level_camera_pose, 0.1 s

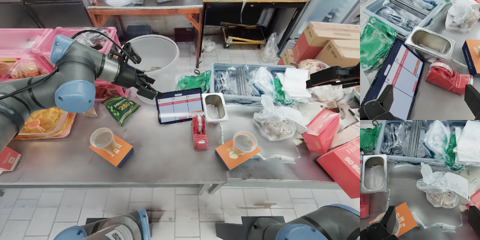R 377 321 302, 1 87 50, 100 0 -1, 88. L -90 459 421, 69 69 22, 43 -15 -89, 88. Camera 744, -1 85 52, 100 2 0
R594580325501587550600500499088 L478615355569569522543485411088

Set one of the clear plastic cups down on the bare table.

L501625351580560506517487402088
